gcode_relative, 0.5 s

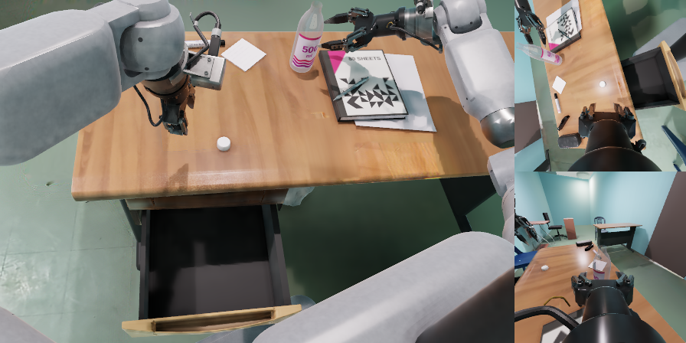R 661 -373 119, 57 69 -45, 77 -64 0, 87. L 518 23 135, 22 -23 -95, -79 53 -31, 53. Camera 61 169 753, 42 -31 -86, -43 -90 11

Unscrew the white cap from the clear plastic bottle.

T1 G91 G1 X-53.7 Y-65.4 Z41.1 A0.0 B0.0 C0.0 S87.5
T2 G91 G1 X0.0 Y0.0 Z0.0 A0.0 B0.0 C0.0 S54.2
